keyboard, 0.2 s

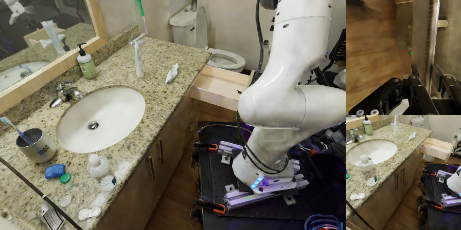R 467 687 831, -50 82 26, -74 -57 35, 26. Camera 608, 0 73 68, 100 0 0

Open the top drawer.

-
